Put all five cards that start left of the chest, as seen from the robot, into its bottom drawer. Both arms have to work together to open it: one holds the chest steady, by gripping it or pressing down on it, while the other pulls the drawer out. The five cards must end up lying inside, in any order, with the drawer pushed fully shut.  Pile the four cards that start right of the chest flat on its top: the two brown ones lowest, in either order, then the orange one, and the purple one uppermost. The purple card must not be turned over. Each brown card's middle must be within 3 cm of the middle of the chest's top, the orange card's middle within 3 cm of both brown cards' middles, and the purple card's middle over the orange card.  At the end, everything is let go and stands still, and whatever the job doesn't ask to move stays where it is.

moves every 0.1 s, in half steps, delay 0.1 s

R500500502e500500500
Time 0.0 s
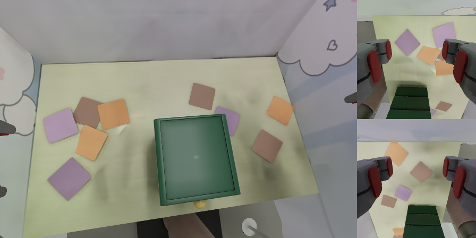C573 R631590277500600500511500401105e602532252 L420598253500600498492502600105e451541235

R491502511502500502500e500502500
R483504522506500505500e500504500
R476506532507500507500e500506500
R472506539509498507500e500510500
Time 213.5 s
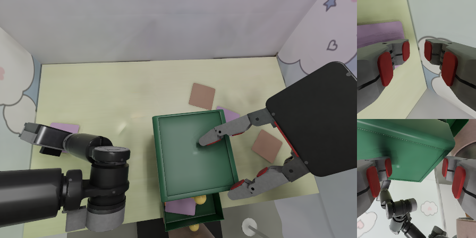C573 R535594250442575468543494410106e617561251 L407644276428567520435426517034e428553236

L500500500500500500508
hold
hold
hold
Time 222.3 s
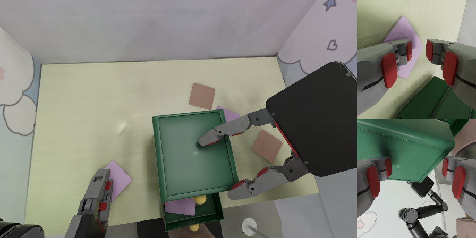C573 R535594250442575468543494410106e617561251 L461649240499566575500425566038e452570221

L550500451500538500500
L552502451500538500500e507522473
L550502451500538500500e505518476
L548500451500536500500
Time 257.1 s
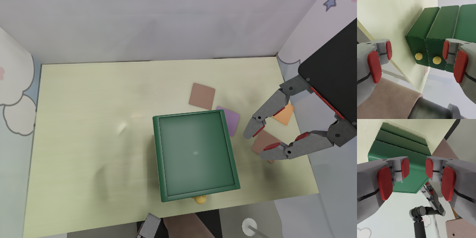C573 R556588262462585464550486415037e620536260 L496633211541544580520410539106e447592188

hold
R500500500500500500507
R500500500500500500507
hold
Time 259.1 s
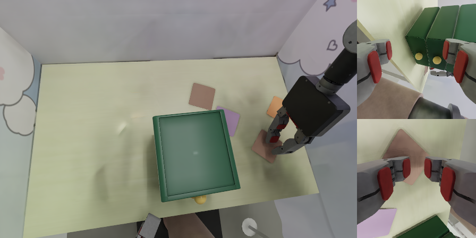C573 R606645267501589455501455411037e621552256 L496633211541544580520410539106e447592188

R500500500500500500505
hold
hold
hold
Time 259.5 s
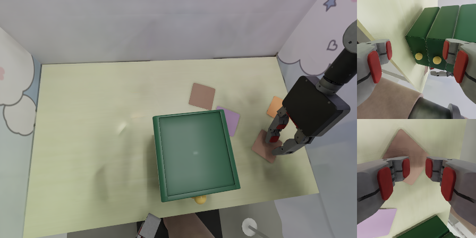C573 R606645267501589455501455411035e621552256 L496633211541544580520410539106e447592188

R500500500500500500505
R500500500500500500507
R500500500500500500506
hold
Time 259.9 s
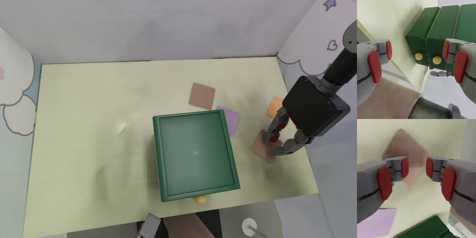C573 R606645267501589455501455411042e621552256 L496633211541544580520410539106e447592188

hold
hold
hold
R500500500500500500508
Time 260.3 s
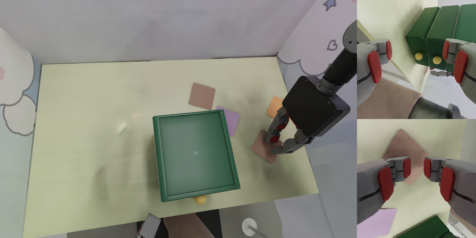C573 R606645267501589455501455411035e621552256 L496633211541544580520410539106e447592188

R500500500500500500506
hold
hold
hold
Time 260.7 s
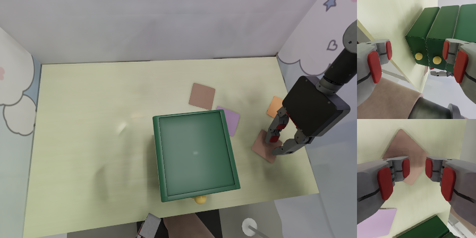C573 R606645267501589455501455411035e621552256 L496633211541544580520410539106e447592188

R500500500500500500506
R500500500500500500507
hold
hold
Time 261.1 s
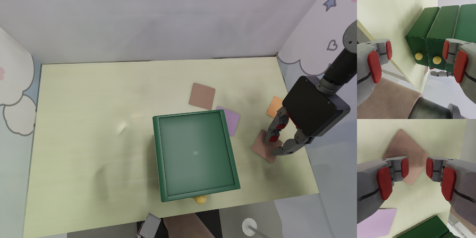C573 R606645267501589455501455411041e621552256 L496633211541544580520410539106e447592188

hold
hold
R500500500500500500506
R500500500500500500505
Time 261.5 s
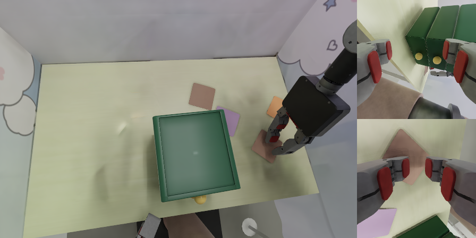C573 R606645267501589455501455411039e621552256 L496633211541544580520410539106e447592188

hold
hold
hold
hold
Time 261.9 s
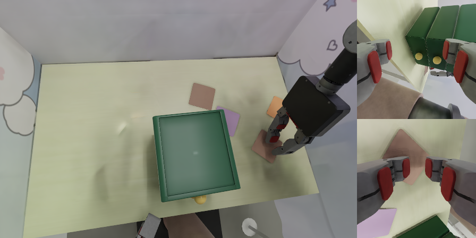C573 R606645267501589455501455411035e621552256 L496633211541544580520410539106e447592188

R500500500500500500506
R500500500500500500507
hold
hold
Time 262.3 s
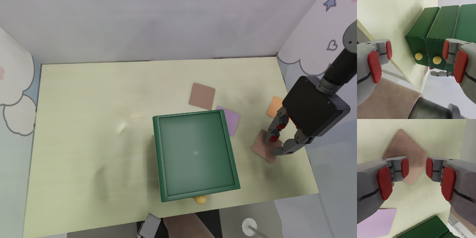C573 R606645267501589455501455411040e621552256 L496633211541544580520410539106e447592188

hold
R500500500500500500505
R500500500500500500508
hold
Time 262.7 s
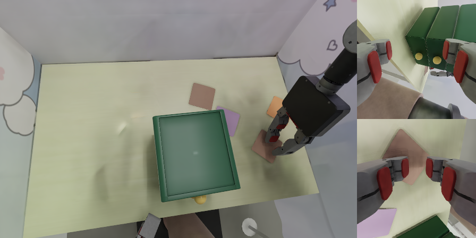C573 R606645267501589455501455411041e621552256 L496633211541544580520410539106e447592188

hold
hold
hold
R500500500500500500508
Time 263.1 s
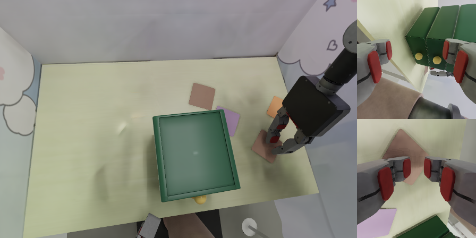C573 R606645267501589455501455411036e621552256 L496633211541544580520410539106e447592188

hold
hold
hold
hold
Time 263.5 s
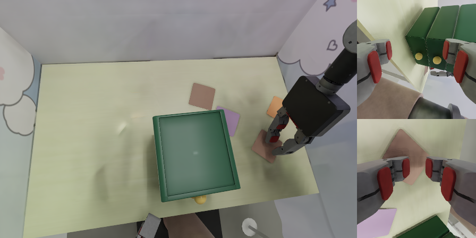C573 R606645267501589455501455411036e621552256 L496633211541544580520410539106e447592188

R500500500500500500505
R500500500500500500505
R500500500500500500505
hold
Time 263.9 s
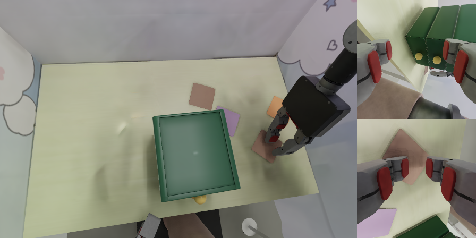C573 R606645267501589455501455411041e621552256 L496633211541544580520410539106e447592188

hold
hold
R500500500500500500505
R500500500500500500507
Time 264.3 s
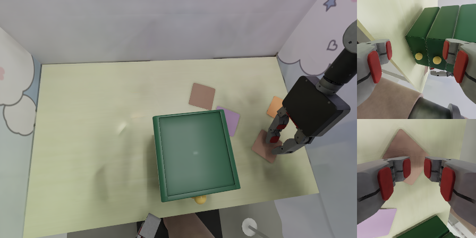C573 R606645267501589455501455411037e621552256 L496633211541544580520410539106e447592188

R500500500500500500505
hold
hold
hold
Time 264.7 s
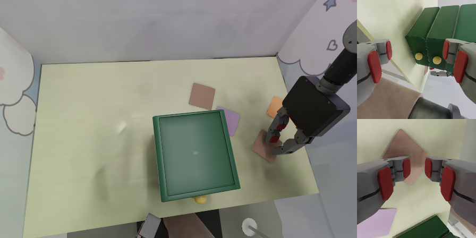C573 R606645267501589455501455411034e621552256 L496633211541544580520410539106e447592188

R500500500500500500507
R500500500500500500506
hold
hold
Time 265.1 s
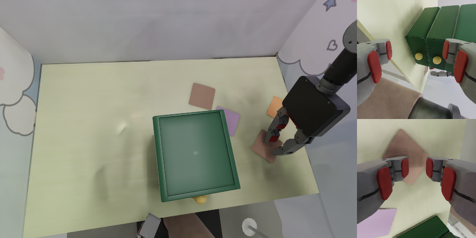C573 R606645267501589455501455411041e621552256 L496633211541544580520410539106e447592188

hold
hold
R500500500500500500507
R500500500500500500506
